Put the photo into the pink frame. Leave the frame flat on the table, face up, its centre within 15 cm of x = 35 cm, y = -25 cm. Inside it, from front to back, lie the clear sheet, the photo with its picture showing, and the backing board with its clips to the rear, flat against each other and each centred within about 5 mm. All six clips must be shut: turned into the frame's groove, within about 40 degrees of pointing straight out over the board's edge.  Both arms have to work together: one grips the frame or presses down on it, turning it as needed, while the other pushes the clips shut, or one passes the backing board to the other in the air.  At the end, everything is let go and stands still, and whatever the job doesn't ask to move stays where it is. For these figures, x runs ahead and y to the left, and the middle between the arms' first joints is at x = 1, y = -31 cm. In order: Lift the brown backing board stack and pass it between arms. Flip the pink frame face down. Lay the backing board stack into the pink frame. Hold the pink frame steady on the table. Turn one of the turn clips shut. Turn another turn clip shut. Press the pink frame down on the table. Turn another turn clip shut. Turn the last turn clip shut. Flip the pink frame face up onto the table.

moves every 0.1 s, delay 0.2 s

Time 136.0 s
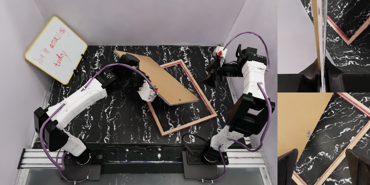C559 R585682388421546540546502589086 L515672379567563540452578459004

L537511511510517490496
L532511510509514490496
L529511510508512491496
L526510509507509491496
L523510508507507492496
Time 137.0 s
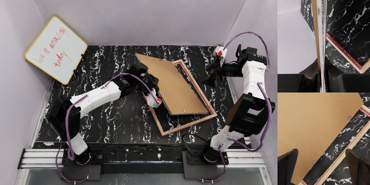C559 R585682388421546540546502589086 L530690383578556529450583474004

L512499502504503494496
L512501501504503494496
L511502501503503495496
L511501501503503495496
L511501501503503495496
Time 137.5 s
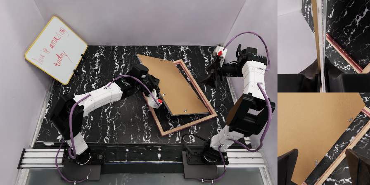C559 R585682388421546540546502589086 L531692384578555530451584475004

L511501501503503495496
L510500500503503495496
L510498500503503495496
L509496500503503495496
L509495500503503495496
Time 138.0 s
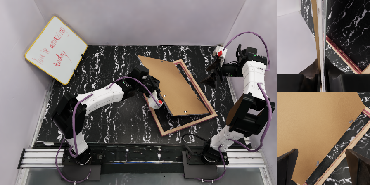C559 R585682388421546540546502589086 L532695384578555529451583475004

L508495500503503495496
L508495500503503495496
L508495499503503496496
L506495499502502496496
L505495499502502497496
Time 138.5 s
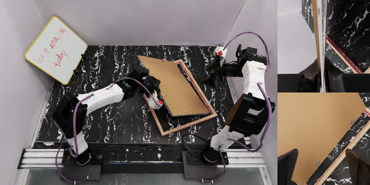C559 R585682388421546540546502589086 L533695384580553529452585477004

L502496500
L500498501
hold
hold
L498501501
